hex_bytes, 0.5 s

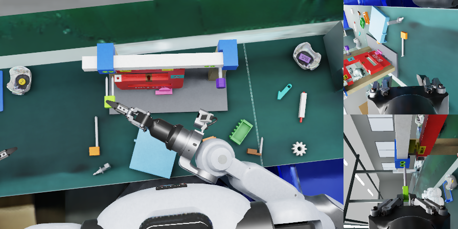R -153 975 194, -88 2 47, 2 100 0, 12. L -442 1095 84, 66 56 49, -61 79 -7, 56. Camera 1273, 0 99 17, 100 0 0

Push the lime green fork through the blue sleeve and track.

81B7E682481380A826FFF8008008008008008005DE
